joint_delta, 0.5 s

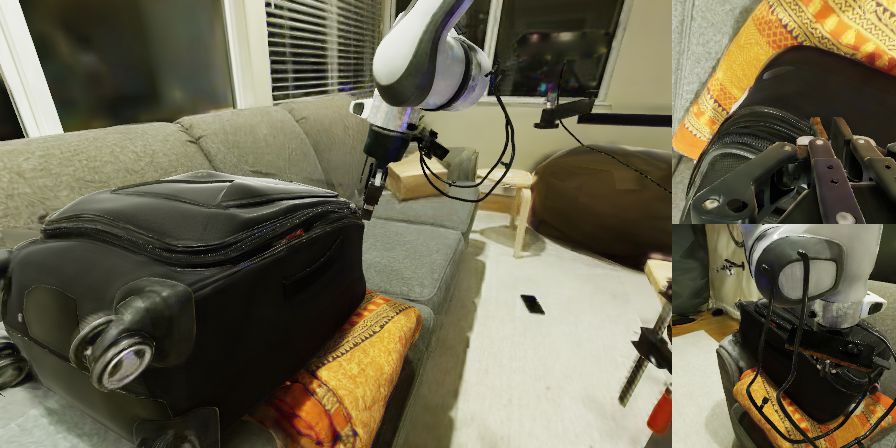R joints -21 32 6 -117 12 159 -49, 626 -156 330, 22 8 -97, -36 93 -1, 12. Camera 379 419 587, 44 -80 -41, -88 -48 -2

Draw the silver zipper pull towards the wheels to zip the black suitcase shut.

R646422444444454478713489
